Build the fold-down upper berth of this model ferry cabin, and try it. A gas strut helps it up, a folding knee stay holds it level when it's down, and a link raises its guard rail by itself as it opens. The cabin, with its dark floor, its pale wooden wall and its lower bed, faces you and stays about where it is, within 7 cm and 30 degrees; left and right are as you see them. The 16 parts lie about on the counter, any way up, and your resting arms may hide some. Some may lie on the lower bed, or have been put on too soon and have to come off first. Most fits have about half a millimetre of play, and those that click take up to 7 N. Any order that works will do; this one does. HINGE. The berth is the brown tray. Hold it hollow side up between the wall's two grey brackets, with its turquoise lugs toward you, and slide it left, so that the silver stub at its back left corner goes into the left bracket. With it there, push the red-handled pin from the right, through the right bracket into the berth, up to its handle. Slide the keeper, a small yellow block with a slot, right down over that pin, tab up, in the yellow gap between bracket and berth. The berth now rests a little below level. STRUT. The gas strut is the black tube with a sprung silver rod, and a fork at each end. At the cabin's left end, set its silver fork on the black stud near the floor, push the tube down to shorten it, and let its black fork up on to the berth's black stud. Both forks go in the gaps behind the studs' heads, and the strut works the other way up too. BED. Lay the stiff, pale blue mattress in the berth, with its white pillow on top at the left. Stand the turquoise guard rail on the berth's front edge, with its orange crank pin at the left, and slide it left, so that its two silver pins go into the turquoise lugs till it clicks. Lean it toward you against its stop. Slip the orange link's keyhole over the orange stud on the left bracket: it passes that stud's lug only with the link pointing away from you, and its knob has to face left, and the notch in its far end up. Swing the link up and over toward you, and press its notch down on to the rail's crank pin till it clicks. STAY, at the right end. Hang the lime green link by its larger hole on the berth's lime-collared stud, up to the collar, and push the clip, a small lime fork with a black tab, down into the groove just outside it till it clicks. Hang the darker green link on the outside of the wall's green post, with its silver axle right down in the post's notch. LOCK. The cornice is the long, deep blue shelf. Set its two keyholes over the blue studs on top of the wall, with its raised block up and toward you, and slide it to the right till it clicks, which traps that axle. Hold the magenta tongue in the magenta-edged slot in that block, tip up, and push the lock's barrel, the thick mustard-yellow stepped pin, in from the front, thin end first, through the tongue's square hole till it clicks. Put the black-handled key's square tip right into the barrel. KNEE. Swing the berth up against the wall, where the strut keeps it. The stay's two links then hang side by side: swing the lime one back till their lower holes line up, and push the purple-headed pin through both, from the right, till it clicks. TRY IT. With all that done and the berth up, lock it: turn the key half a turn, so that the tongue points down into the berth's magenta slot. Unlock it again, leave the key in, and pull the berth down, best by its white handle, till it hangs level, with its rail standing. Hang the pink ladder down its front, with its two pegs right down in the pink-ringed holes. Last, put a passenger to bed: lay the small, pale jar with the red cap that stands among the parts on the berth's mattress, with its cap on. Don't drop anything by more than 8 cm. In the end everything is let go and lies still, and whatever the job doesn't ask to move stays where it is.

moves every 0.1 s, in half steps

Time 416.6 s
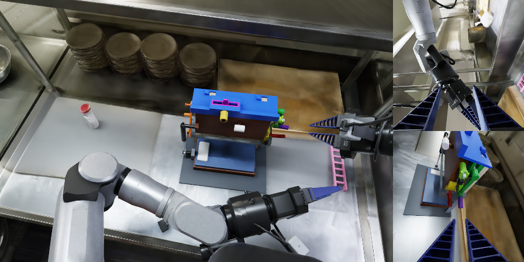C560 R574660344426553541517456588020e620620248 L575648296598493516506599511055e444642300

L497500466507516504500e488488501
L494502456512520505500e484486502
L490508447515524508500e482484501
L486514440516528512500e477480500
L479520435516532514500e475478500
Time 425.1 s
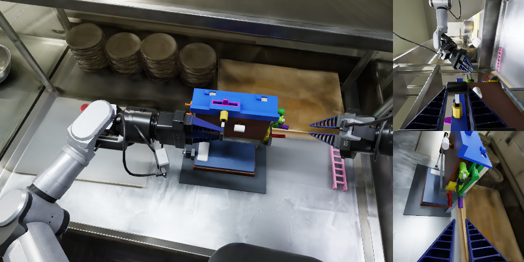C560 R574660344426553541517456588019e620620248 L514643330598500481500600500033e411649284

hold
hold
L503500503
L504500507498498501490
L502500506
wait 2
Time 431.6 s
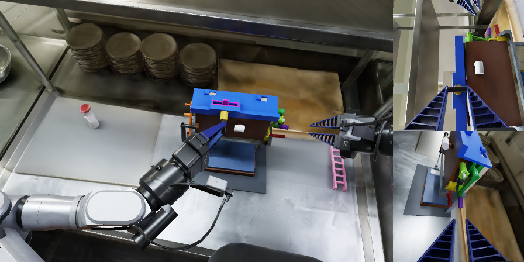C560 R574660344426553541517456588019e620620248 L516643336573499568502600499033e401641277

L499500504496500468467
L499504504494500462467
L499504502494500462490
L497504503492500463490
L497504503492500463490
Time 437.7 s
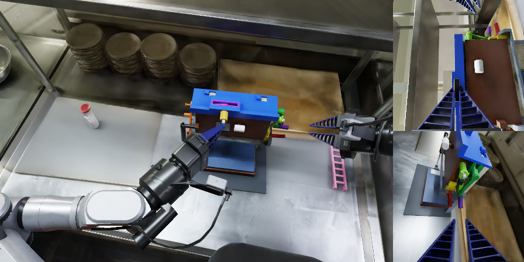C560 R574660344426553541517456588019e620620248 L515643337573501568500600499009e401642276

L502498499498502484492
L501498502496500468492
L501502502495500464492
L501502502493500465492
L501502502492500463492
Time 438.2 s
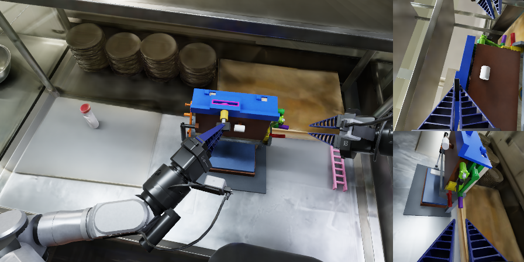C560 R574660344426553541517456588019e620620248 L515642337571483569528596496009e404657270

L500502500494500462492
L500504500495500464492
L499504502495500464492
L499502502495500464492
L501504502493500465492
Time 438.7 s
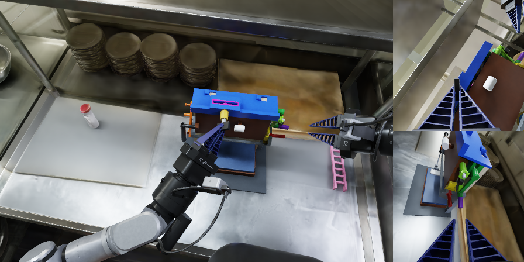C560 R574660344426553541517456588019e620620248 L515642337561463570558581492009e415677257

L501504502493500465492
L499504502495500464492e563550450
L499504502495500464492e555536465
L499504502495500464492
L501504502495500464492
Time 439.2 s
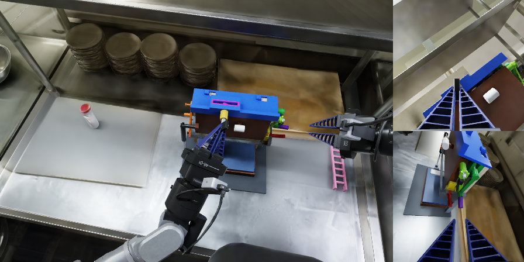C560 R574660344426553541517456588019e620620248 L515641337546448572582556488009e429688249

L501502502495500464492
L501502502495500464492
L500502500495500464492
L501502502495500464492
L501502502495500466492
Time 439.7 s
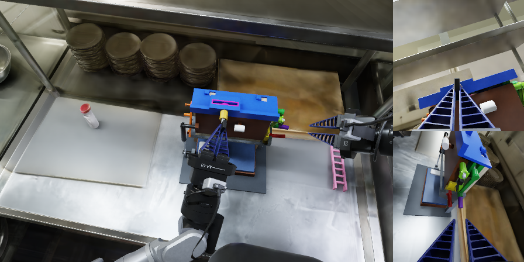C560 R574660344426553541517456588019e620620248 L514641337528439574595527486009e438690250

L501502502495500466492
L500502500495500464492
L500502500497498464492e542498524
L501500502497498464492e539494531
L502498501499500480492
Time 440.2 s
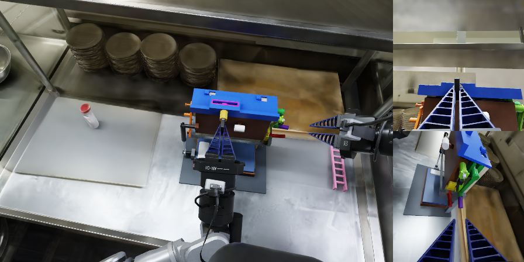C560 R574660344426553541517456588019e620620248 L514641337506437577599493486009e450691254

hold
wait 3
L500502500
L500504500
L502502499502500516492
L502500499504500532492e446488523
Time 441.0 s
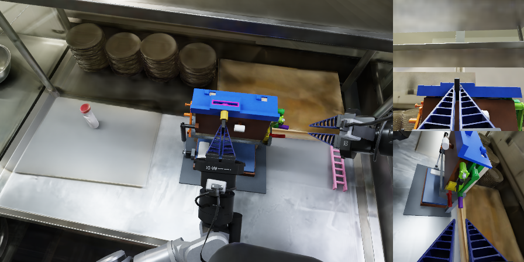C560 R574660344426553541517456588019e620620248 L514642337510437577599500487009e448690255

L500500500503502536492e436484525
L504498499505502536492
L501500498505500534492
L501500498503500536492
L501500498503502536492
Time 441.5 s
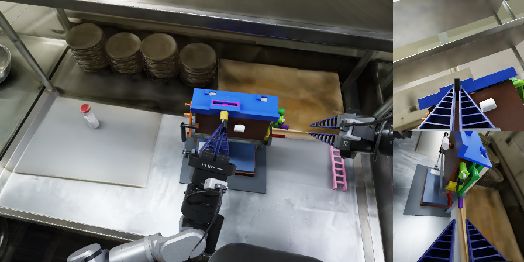C560 R574660344426553541517456588019e620620248 L514642337531440574594533487009e433686258

L501500498505502536492
L502500499505500536492
L502500499505500534492
L501500498503502534492
L501500498503502536492
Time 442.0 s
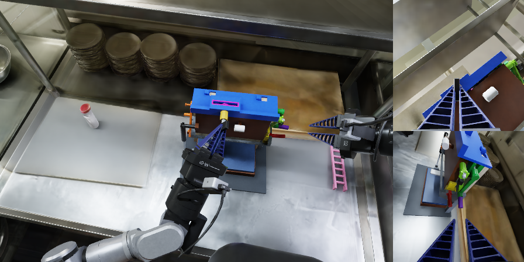C560 R574660344426553541517456588019e620620248 L515642337549451572578562489009e421681259

L501500498505502536492
L501502498505502536492
L503502497505502536492
L501500498505500536492
L501500498503500536492
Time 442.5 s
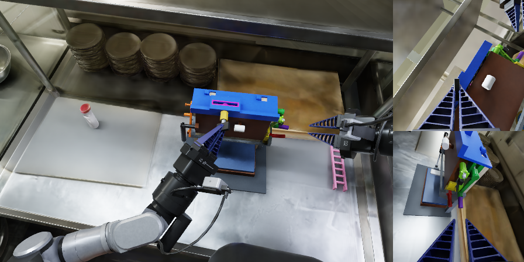C560 R574660344426553541517456588019e620620248 L515643337563467570552585493009e410670264

L501500498503502534492
L501500498505502534492
L501502498505500536492
L501502498505500536492
L503500497505502536492
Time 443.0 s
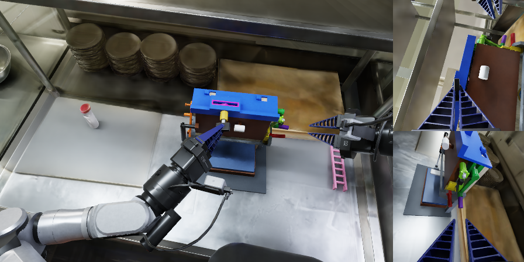C560 R574660344426553541517456588019e620620248 L515643337571486569522597497009e403652273

L501502498505502536492
L501502498505500536492
L501502498501500520540
L501500498500502506540
L502502499501500502534
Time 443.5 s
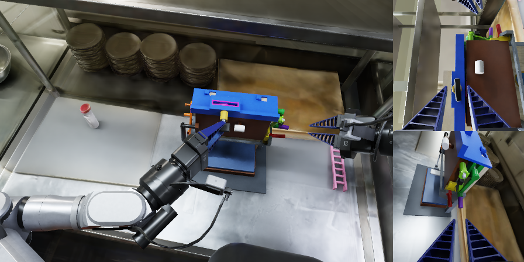C560 R574660344426553541517456588019e620620248 L515643337573499568503600499042e401640277

L502500499500500500515e501510498
hold
hold
hold
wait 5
L499500498498500484500
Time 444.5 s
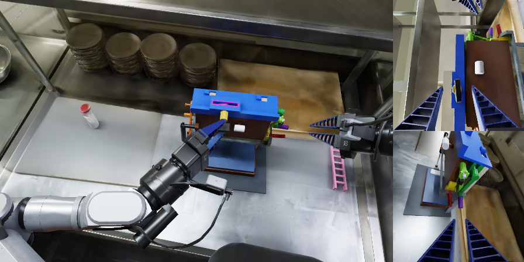C560 R574660344426553541517456588019e620620248 L516643336573497568505600499051e401643276

L499498496496500468500
L496506501493498465500
L497504503495498464500
L497504503494500462500
L495506505492498463500
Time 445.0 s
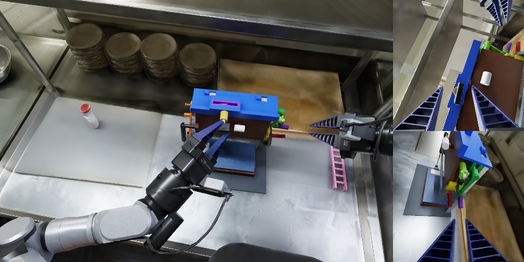C560 R574660344426553541517456588019e620620248 L516642336569475568538592494051e406662267

L493506506493498465500
L497504503495500464500
L495506505495498464500
L495506505493498465500
L497506505493498465500
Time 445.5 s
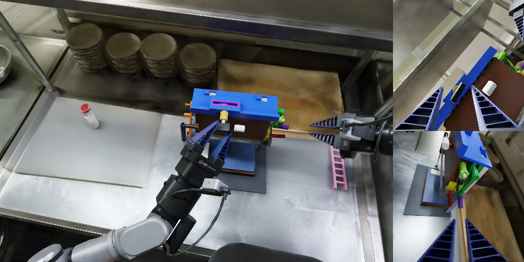C560 R574660344426553541517456588019e620620248 L515641336557457570567574490051e418680256

L497504503495498464500e553544465
L499506502495500464500e550534476
L497506505493500465500
L501506502493500465500
L502502499495500464500
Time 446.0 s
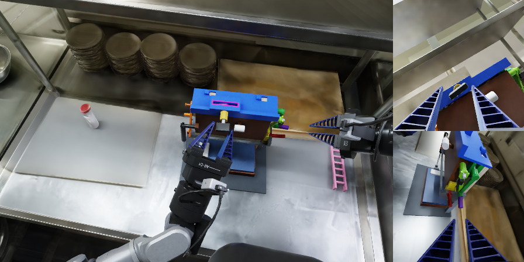C560 R574660344426553541517456588019e620620248 L514642336540444573588546487051e430687252

L502502499495500464500
L501502502497500464500
L502502501497500464500
L502502499495500464500
L502500499495500464500
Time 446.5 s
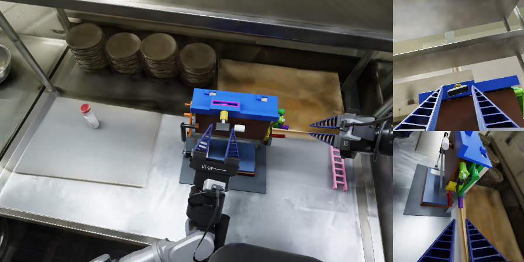C560 R574660344426553541517456588019e620620248 L514642336519437576598513486051e441690252

L502500499495500464500
L504502499497500480460e525498516
L504502499501500496460e503496518
L502500499502500501462
L502500499500500500467
